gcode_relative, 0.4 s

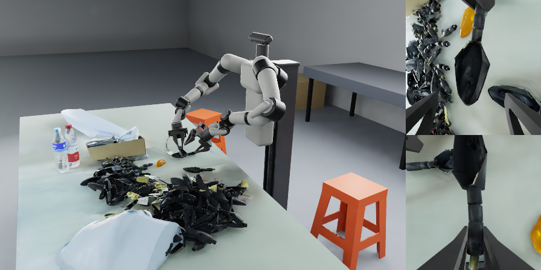R 388 -82 84, 5 66 -75, 97 -21 -12, 16. L 367 32 124, 63 -38 -68, -73 1 -69, 69. Camera 903 1706 830, -32 -88 -34, -94 34 0

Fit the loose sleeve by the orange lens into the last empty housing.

T1 G91 G1 X-18.8 Y7.2 Z-7.2 A2.6 B7.5 C-13.9 S0.0
T2 G91 G1 X-0.7 Y0.9 Z0.5 A0.0 B0.0 C0.0 S70.2
